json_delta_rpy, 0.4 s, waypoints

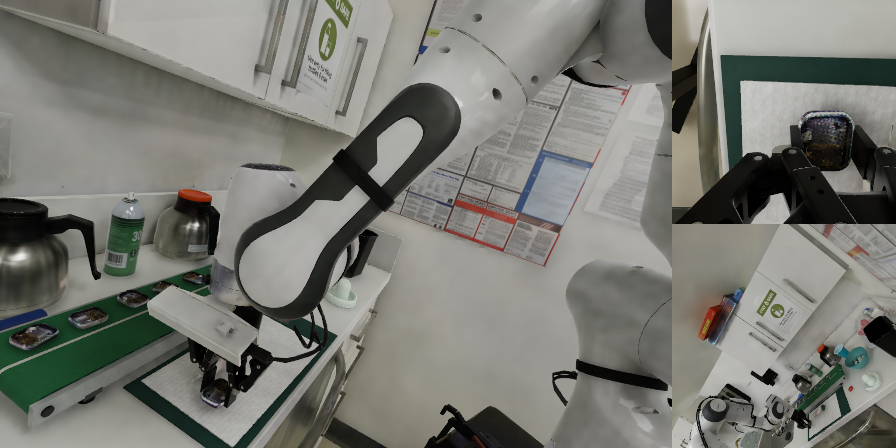R 394 305 35, -1 -2 -100, 88 47 -2, 39. Camera 35 532 432, 69 -69 -23, -63 -72 29

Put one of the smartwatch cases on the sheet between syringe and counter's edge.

{"arm": {"position": {"x": -5.5, "y": -0.1, "z": -20.5}, "rotation": {"roll": 1.2, "pitch": -0.3, "yaw": -0.5}, "grip": 0.00}}
